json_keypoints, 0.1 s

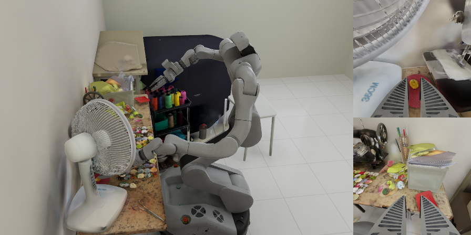R 283 -427 133, 81 15 -57, 18 -98 0, 35. L 591 287 49, 87 -7 -49, -8 -100 0, 29. Base. Camera 365 1553 1238, -10 -82 -56, -99 12 0
{"right": {"points": [185.9, -444.6, 201.2, 278.0, -400.1, 132.7, 287.6, -454.0, 132.5]}, "left": {"points": [486.3, 295.0, 107.9, 588.7, 262.4, 49.2, 592.7, 311.4, 49.4]}, "base": [0.0, 0.0, 0.000]}

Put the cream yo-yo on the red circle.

{"right": {"points": [185.8, -444.5, 201.1, 277.7, -399.5, 132.5, 287.6, -454.4, 132.3]}, "left": {"points": [459.2, 298.7, 124.8, 561.8, 265.6, 66.4, 565.7, 316.0, 66.5]}, "base": [0.0, 0.0, -0.001]}
